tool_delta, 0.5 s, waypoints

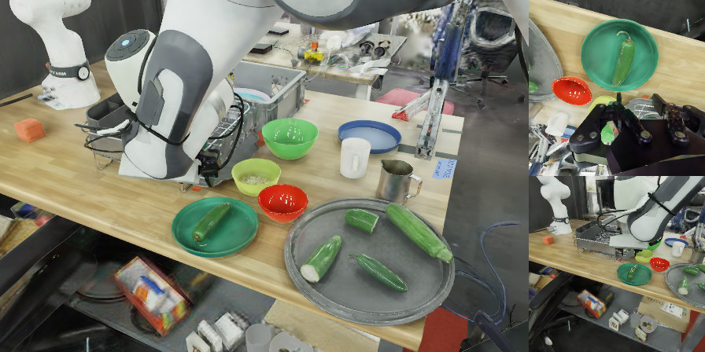R -141 479 695, 13 92 37, -97 5 24, 59. Camera 602, 0 56 83, 100 0 0

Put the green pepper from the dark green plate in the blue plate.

R551485517507498529499
